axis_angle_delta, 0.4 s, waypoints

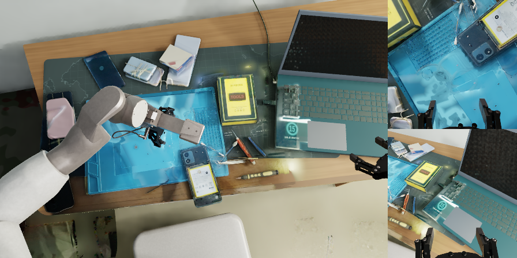R 255 -456 207, 76 28 -59, 33 -94 -1, 70. L 447 -8 78, 4 -27 -96, -83 52 -18, 70. Camera 153 -23 969, 30 -6 -95, -21 -98 0

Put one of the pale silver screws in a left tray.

left position: -3.6 0.0 -2.9; rotation: 0.67 0.00 -0.74 23.4
